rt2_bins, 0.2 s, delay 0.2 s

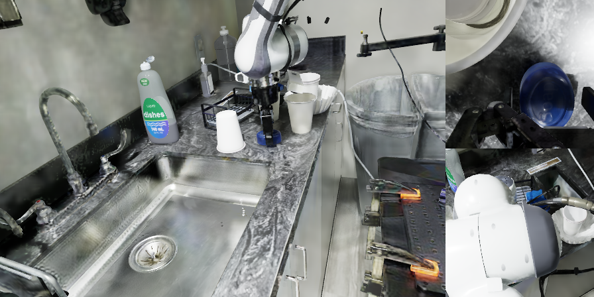R 493 -246 15, -2 -1 -100, -25 97 0, 77. Camera 265 538 428, 39 -79 -47, -92 -37 -15

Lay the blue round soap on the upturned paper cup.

0 128 128 128 128 128 128 30
